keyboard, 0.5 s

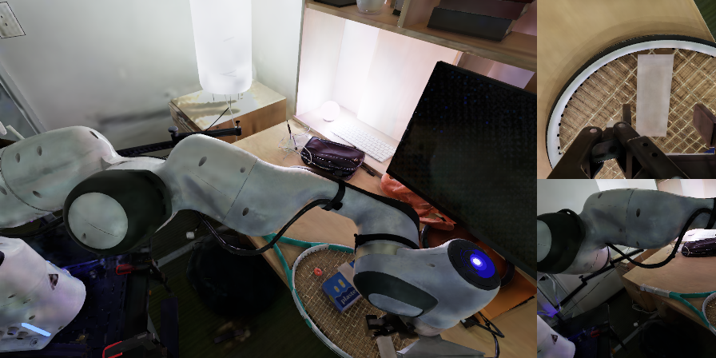R 264 665 193, -1 100 4, -100 -1 -1, 61. Camera 715, 0 69 72, 100 0 0

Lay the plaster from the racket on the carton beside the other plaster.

> f2
